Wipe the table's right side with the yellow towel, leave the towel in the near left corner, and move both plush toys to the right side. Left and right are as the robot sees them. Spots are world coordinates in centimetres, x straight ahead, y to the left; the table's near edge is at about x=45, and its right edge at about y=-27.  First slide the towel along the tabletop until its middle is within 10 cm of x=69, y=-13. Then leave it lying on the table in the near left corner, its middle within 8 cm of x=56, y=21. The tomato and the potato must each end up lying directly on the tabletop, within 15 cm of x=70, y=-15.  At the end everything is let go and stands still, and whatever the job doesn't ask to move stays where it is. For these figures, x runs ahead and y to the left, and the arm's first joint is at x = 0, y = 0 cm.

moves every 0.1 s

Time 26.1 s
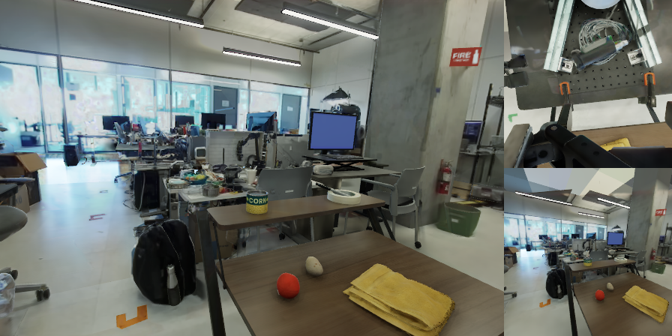C510 R632484309508596474407498464089e667402216

R494509509501502500500
R488518518502504500500
R483527526503506500500
R479533529503507500500
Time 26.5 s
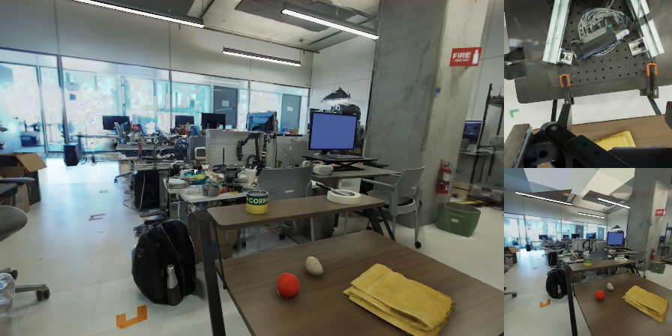C510 R629488314507597476406499466089e665401219

R477535530503508500500
R476536530503508500494
R475536530503509501494
R476535530503509501495
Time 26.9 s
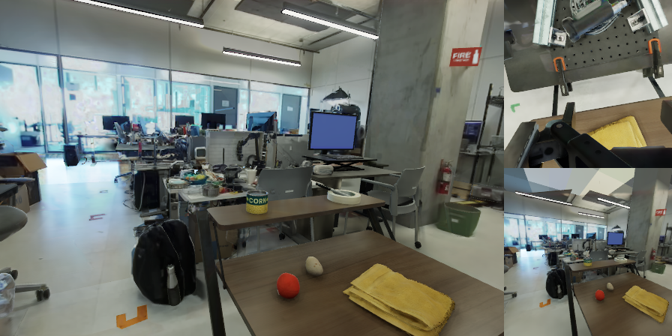C510 R624497322506598479404500471083e662398228

R482525521502507501500
R482525522502507500494
R480525525502507501494
R477528529503508501494
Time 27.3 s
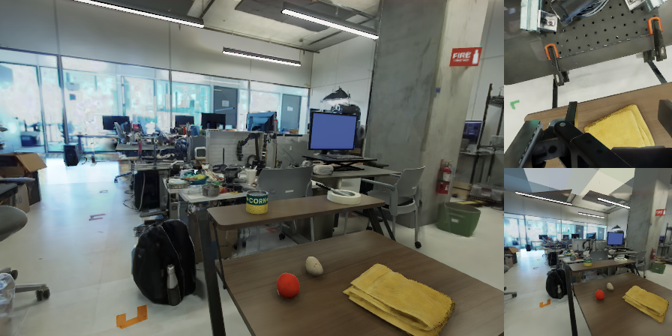C510 R618506329505598482403501477078e657397237

R482522523502507501500
R481525524501507500495
R480527526502508501495
R477531530503508501495
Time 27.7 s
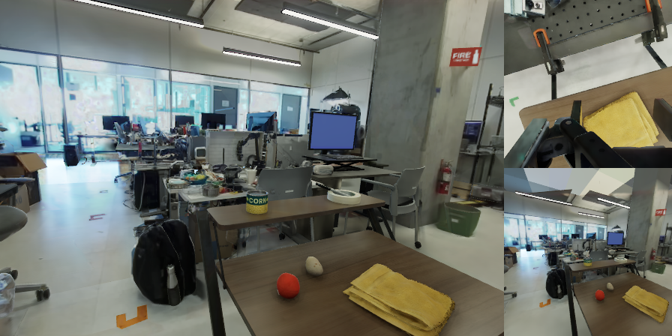C510 R615513335504599484402501482071e654397245

R482524523502507501500
R482526523502507501493
R481528525502508501494
R478532528503508501494
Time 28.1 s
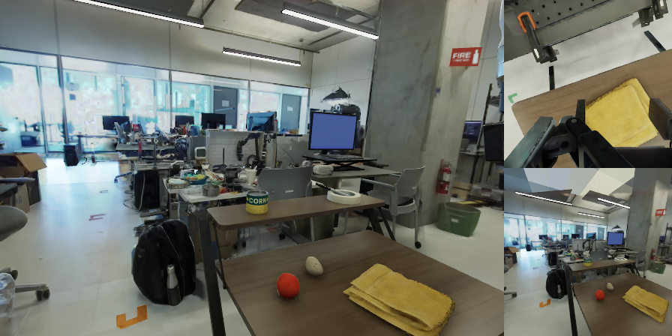C510 R610521342503599488401501487064e650398254

R482525522501507501500
R481528522501507500494
R481530525502507501494
R479534528503508501495
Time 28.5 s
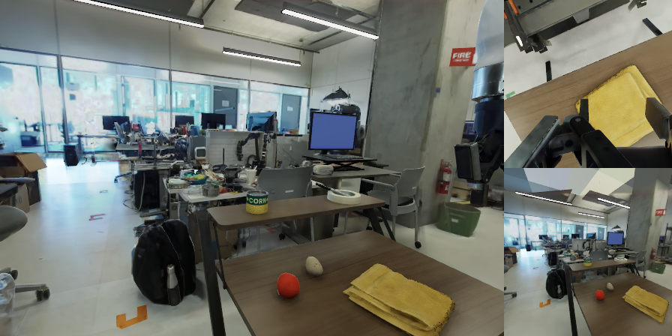C510 R606529348502599490400501493058e646400263

R483527521502506500500
R483530521502507500494
R482532523503507500494
R480536526504508500495
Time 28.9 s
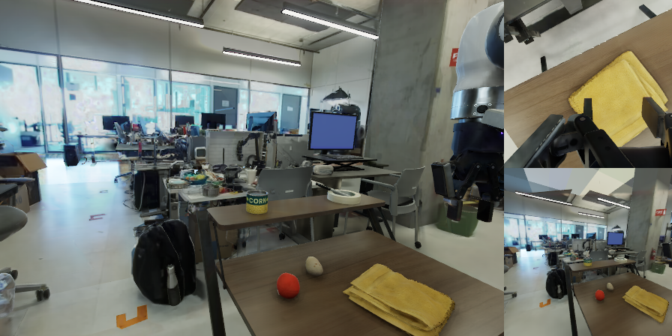C510 R601539355500600493400500500052e641404273

R484529520502506500500
R485532520502506499500
R486534522503506499500
R484538525504507499500
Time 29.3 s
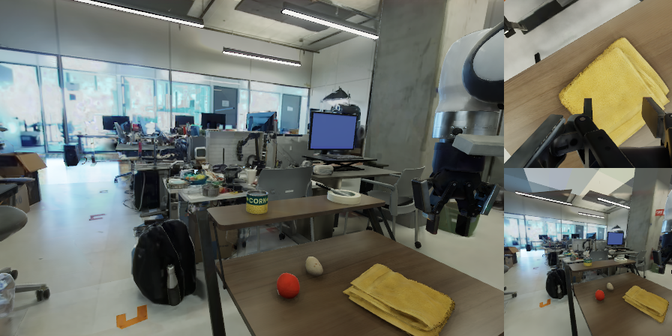C510 R596548361499600495400499505052e637409281

R488531520503505499500
R490534519503505498500
R491537520503505498500
R490542522503505498500
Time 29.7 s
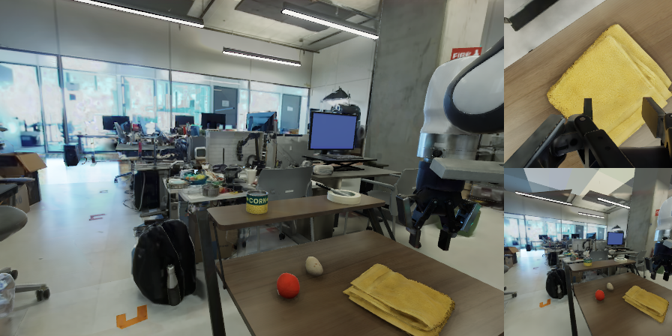C510 R593557365499600497400499510052e633414288

R493533518503504498500
R494534516502503498500
R495532514502502498500
R496531513
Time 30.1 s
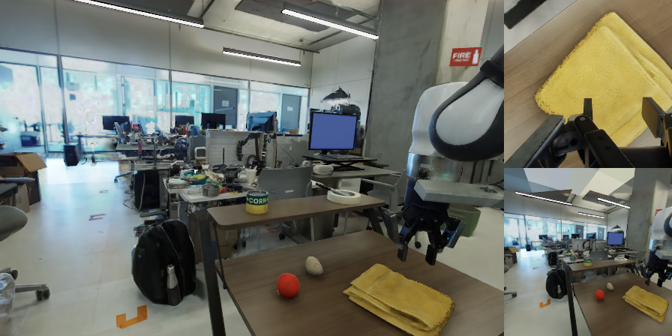C510 R591568368498600499401499513052e629421295

R497529512
R498524510
R499520509
R499517507
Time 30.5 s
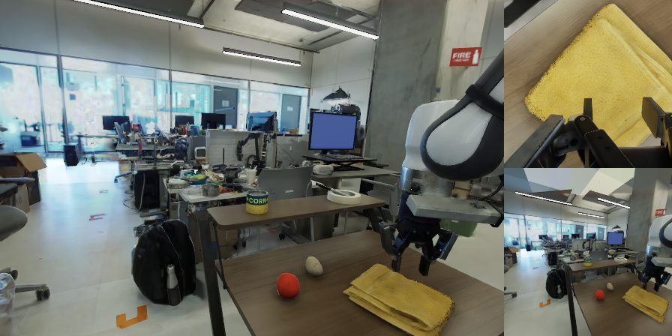C510 R590574370498600499401499513052e627426299

R500514506
R501513505
R501512504
R501512504
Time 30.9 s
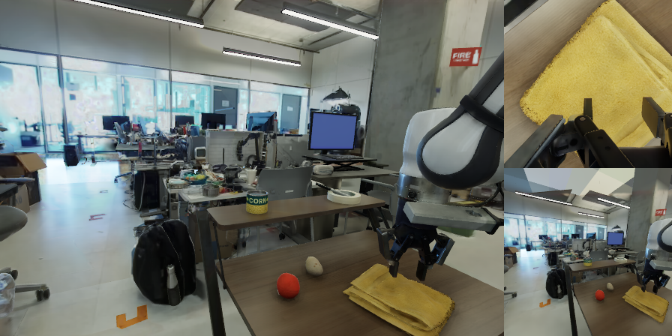C510 R589578371498600499401499513052e626428301

R501511503
R502508503
R502506503
R502503503
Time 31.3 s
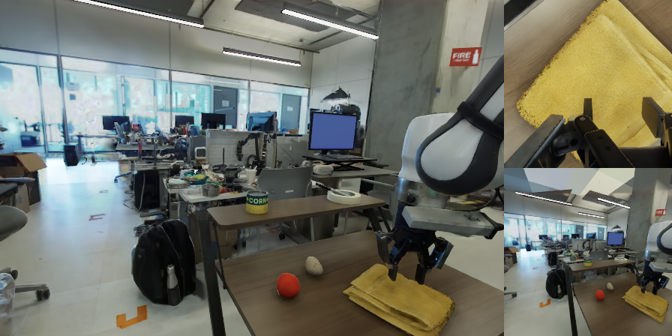C510 R589580371498600499401499513052e626430301

R502502503
R502502502
R502502502
R502502501
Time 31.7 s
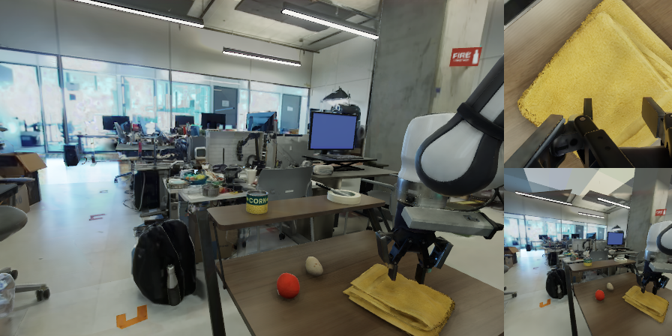C510 R589580371499600499401500513052e625430301

R501502501
hold
hold
hold
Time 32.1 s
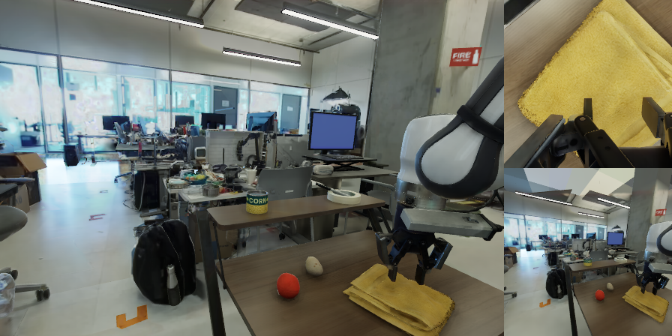C510 R589581372500600500401500513052e625430301

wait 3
R501502501
R501504503
R502506504
R502508505
R502509505
R502508505
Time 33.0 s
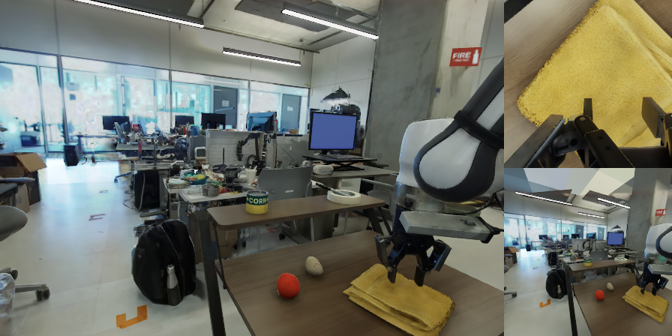C510 R590582373501600500401501514052e624432302

R502509505
R502509505
R502509504
R502509503
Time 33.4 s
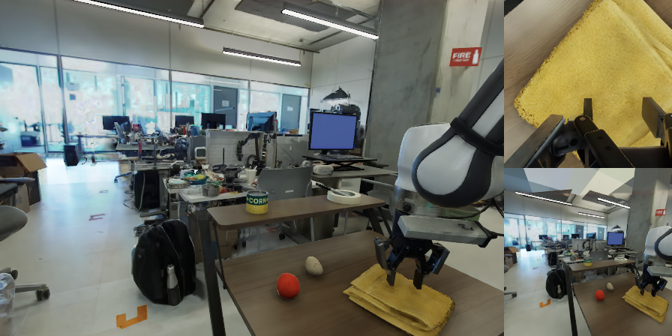C510 R590585374501600500401501514052e624434304

R501510503
R501509502
R501510502
R501510502
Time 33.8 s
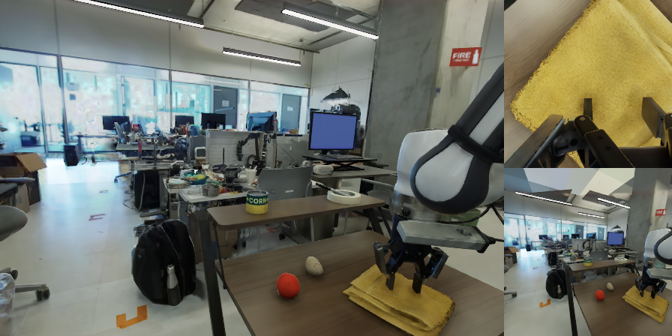C510 R590588374501600500401501514052e623436305

R501509502
R501509502
R501510502
R501509502
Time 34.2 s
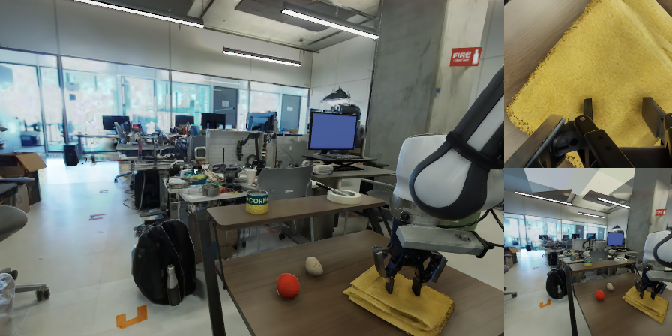C510 R590590374501600500401501514052e622438306

R501510501
R501513501
R501515501
R500500500500500500500
R500500500
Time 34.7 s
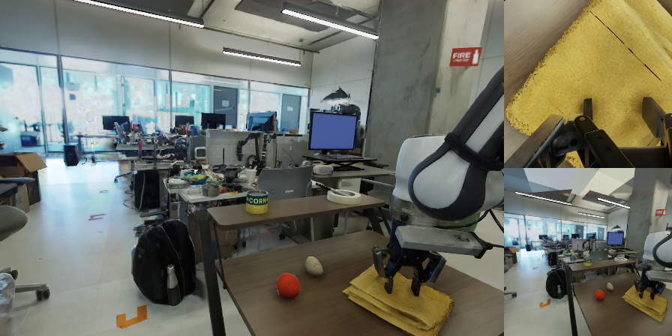C510 R590590374501600500401501514052e622438306

hold
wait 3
R504502505
R508503511
R515504523
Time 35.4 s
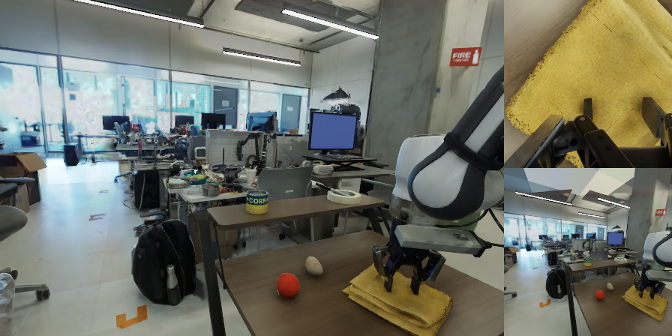C510 R591590376501600501401501515052e623438306

R521506534
R520507530
R523507533
R524508534497498500500
